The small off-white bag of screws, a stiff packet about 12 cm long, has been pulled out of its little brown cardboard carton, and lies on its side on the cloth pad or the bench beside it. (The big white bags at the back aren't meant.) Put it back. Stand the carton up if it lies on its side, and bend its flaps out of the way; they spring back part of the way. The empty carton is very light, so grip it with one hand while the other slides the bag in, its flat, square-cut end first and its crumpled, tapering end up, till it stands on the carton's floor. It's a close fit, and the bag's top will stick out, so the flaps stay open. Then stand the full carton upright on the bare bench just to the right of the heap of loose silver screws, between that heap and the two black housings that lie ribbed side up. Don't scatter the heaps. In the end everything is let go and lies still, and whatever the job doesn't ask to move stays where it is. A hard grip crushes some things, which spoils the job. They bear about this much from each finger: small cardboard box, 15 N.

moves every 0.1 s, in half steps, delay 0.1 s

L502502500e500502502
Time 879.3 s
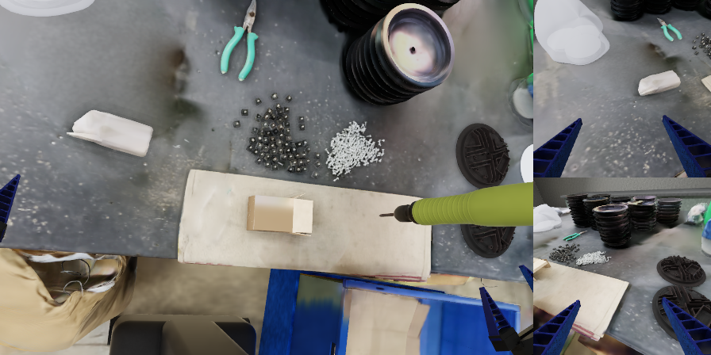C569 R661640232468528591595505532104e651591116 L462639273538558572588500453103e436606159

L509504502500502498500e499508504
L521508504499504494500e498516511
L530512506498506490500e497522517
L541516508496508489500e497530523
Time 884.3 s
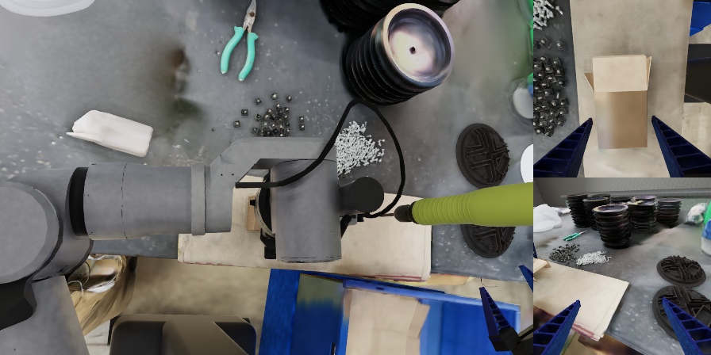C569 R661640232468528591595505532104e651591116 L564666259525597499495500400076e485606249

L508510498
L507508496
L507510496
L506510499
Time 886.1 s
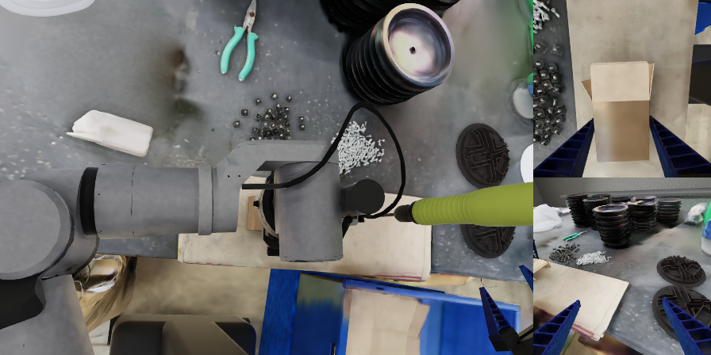C569 R661640232468528591595505532104e651591116 L565669259525597499495500400067e486607249

L500500500500500500494
L500500500500500500494
L500500500500500500494
L500500500500500500494
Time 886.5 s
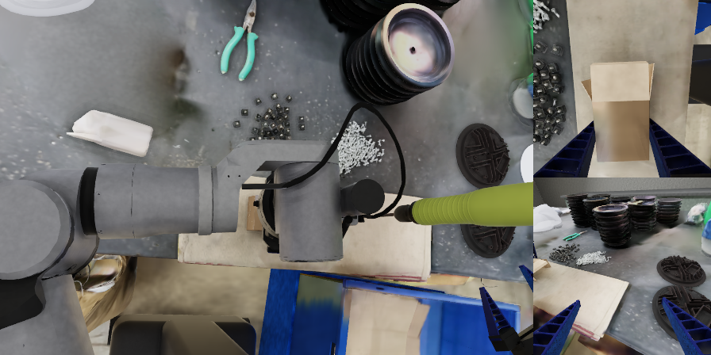C569 R661640232468528591595505532104e651591116 L565669259525597499495500400059e486607249

L500500500500500500494
L500500500500500500495
L500500500500500500495
L500500500500500500507
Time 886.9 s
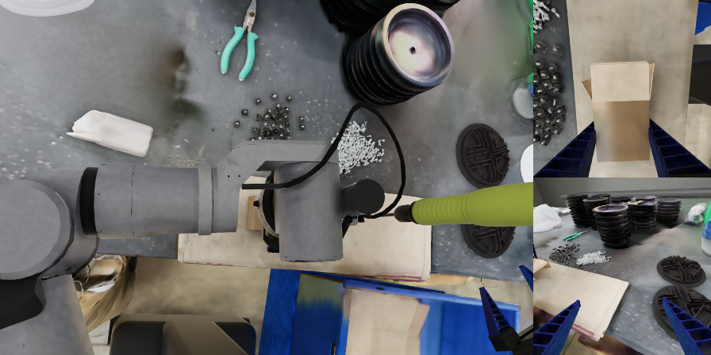C569 R661640232468528591595505532104e651591116 L565669259525597499495500400058e486607249

hold
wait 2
L498494500
L494488501
L490480502502496489500
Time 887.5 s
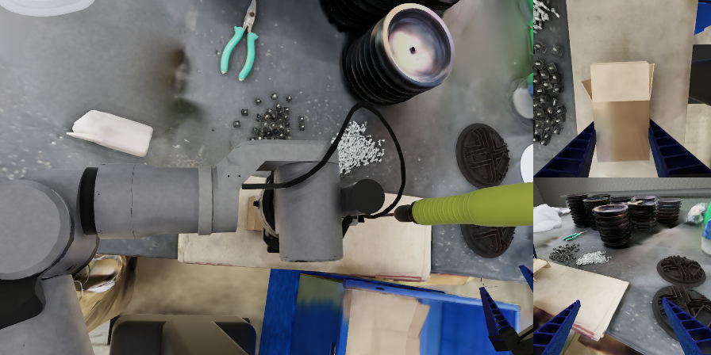C569 R661640232468528591595505532104e651591116 L565669258525597498495499400058e485607249

L491474504506492480500
L493480504508488472500
L499482504509486465500
L499486506507486466500
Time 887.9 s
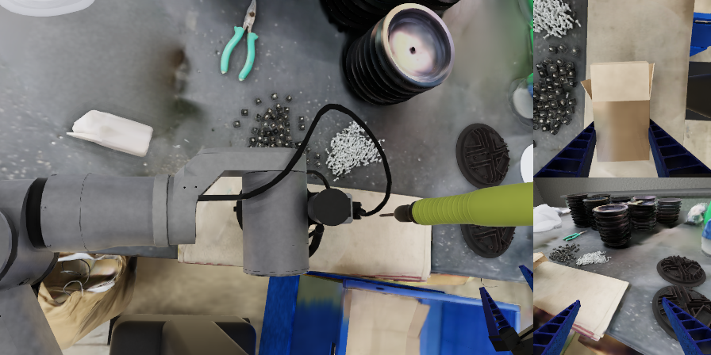C569 R661640232468528591595505532104e651591116 L564664260541591505503504400058e475608245

L504488507509486465500
L506490507509484465500
L505492505507486466500
L508492509507486466500
